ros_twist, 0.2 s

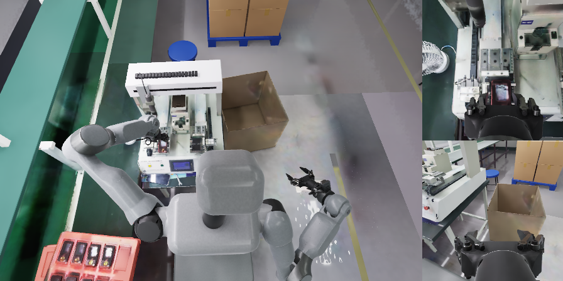R 294 -446 240, 74 33 -59, 39 -92 -2, 89. L 496 280 245, 23 0 -97, 0 -100 0, 57. Camera -135 4 1462, 46 -1 -89, -3 -100 -1

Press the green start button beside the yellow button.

right_twist: {linear: {x: 0.000, y: 0.000, z: 0.000}, angular: {x: 0.00, y: 0.00, z: 0.00}}
right_gripper: {position: 0.089}
left_twist: {linear: {x: -0.163, y: 0.022, z: 0.018}, angular: {x: 0.00, y: -0.39, z: 0.01}}
left_gripper: {position: 0.017}
